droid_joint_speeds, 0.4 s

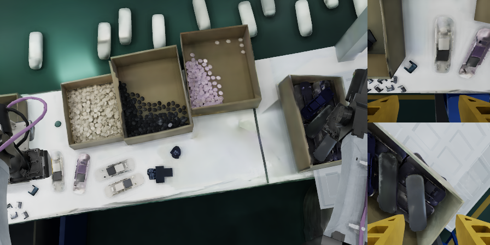R joints -28 97 87 -67 14 19, 295 -433 168, 7 -32 -95, -75 -64 16, 43. L joints 8 104 87 -74 0 8, 328 276 124, -1 0 -100, 0 -100 0, 50. Camera 149 -44 1107, 23 -4 -97, -15 -99 0

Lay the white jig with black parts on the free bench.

done
